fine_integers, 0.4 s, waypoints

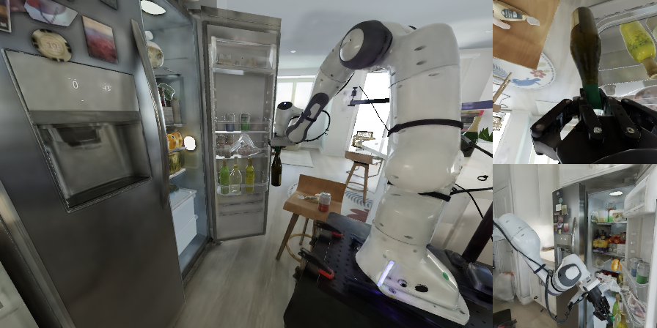R 567 -411 980, 30 -55 -78, 85 52 -4, 27. Camera 133 544 1203, 55 -77 -31, -81 -59 3
56696,-41141,98026,12171,22136,-4824,2678

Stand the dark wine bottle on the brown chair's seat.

46583,-46400,95418,17560,18299,-6775,43
